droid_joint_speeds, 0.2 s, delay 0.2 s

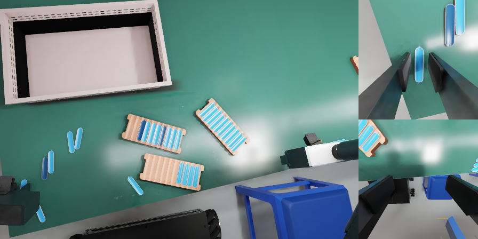R joints -71 72 100 -112 16 134 -4, 421 -426 116, -2 -2 -100, -1 -100 2, 80. L joints -101 -67 136 -116 -14 93 -39, 454 309 22, 27 -6 -96, -20 -98 1, 25. Camera 444 3 797, 17 -17 -97, -15 -98 15

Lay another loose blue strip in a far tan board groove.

[0.00, 0.00, 0.00, 0.00, 0.00, 0.00, 0.00, 0.00, 0.01, -0.01, 0.01, 0.04, 0.01, -0.04, 0.00, 0.71]
